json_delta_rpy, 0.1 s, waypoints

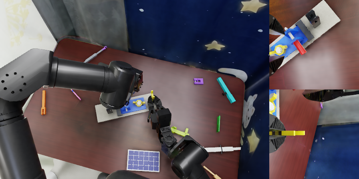R 459 14 62, 81 45 -37, 48 -88 -1, 8. L 426 113 112, 0 -1 -100, 98 -19 0, 45. Camera 148 14 969, 35 9 -93, 26 -97 0

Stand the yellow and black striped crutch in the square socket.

{"right": {"position": {"x": -1.5, "y": -0.5, "z": 1.2}, "rotation": {"roll": 0.5, "pitch": -1.6, "yaw": -0.5}, "grip": 0.00}, "left": {"position": {"x": 0.2, "y": -0.8, "z": -0.5}, "rotation": {"roll": 0.0, "pitch": -0.1, "yaw": 0.3}, "grip": 0.48}}
